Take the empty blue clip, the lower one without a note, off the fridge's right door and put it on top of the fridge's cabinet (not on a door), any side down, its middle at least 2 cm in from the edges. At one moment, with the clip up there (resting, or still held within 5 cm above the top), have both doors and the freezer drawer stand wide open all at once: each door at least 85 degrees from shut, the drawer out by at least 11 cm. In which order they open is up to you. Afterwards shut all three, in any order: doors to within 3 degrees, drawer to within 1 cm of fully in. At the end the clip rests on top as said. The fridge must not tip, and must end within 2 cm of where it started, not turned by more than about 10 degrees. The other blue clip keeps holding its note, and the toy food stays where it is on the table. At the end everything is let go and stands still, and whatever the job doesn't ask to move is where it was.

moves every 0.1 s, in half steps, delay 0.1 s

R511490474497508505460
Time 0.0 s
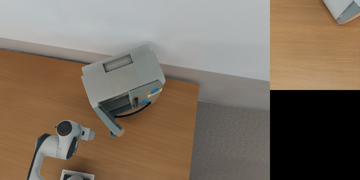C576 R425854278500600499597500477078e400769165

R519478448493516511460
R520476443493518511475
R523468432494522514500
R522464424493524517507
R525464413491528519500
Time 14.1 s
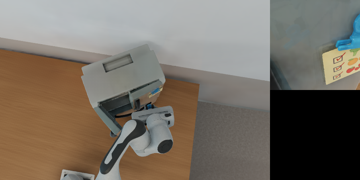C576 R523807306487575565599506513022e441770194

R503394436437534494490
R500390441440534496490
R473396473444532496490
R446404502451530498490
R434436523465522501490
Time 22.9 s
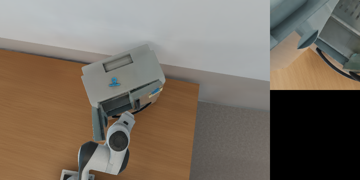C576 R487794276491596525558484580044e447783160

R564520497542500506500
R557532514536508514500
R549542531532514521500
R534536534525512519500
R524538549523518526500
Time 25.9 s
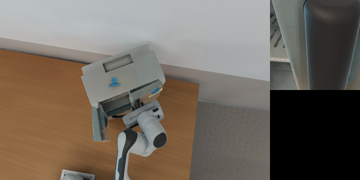C576 R508824311468569565590501544044e470799171

R509484503504506501500
R509486503504504501500
R507488502
R504492501
R502496499
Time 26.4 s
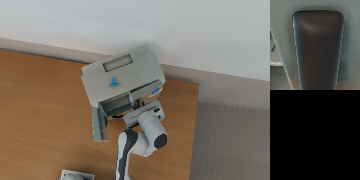C576 R509822311468567567591501542044e470799171

hold
hold
hold
R501502497
R501502496
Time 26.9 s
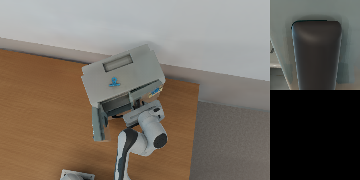C576 R509821312469568567591501542044e469798172

hold
hold
hold
hold
hold
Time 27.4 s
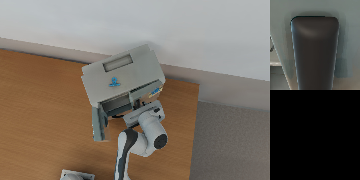C576 R509821311469568567591500542044e469798171

R496502501501500502468
R496502501501500502468
R498502501501500502484
R496502499500500500493
R496502501500500500492
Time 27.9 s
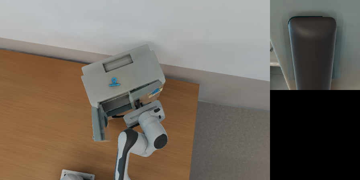C576 R509821311469567567591500542020e469798172

R496502501500500500492
R505502490501488502490
R515502481501478502490
R532502467501464502490
R542502460501452502490
R551502457503444503490
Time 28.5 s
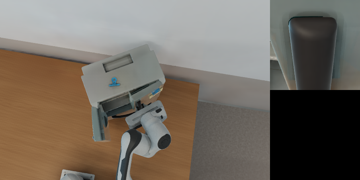C576 R513821307461568562584500554020e472801174

R556502459503442503490
R558502465503442503490
R560502471504442505490
R552502478502450506490
R543504484502458506490
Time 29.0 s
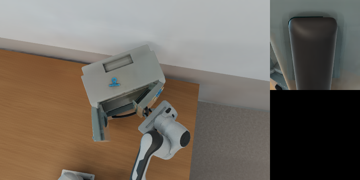C576 R523821301444568547564500577020e477806183

R529504491501472504524
R518504497501482504524
R510504499501490504519
R510508497499494503500
R509512495
